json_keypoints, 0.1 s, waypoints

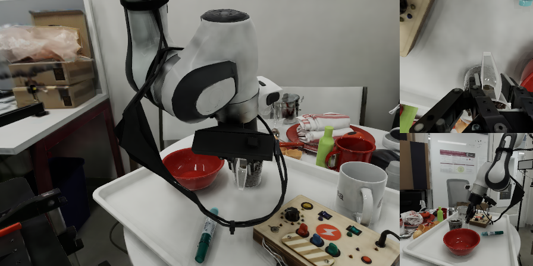R 565 -5 83, 29 18 -94, -50 86 0, 27. Camera 156 -364 403, 58 71 -39, 76 -65 -6
{"arm": {"points": [530.2, -26.1, 195.4, 577.2, -25.2, 82.5, 553.7, 15.0, 82.7]}}

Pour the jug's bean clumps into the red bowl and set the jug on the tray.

{"arm": {"points": [530.3, -26.2, 225.4, 570.5, -13.8, 112.6, 560.3, 3.4, 112.6]}}
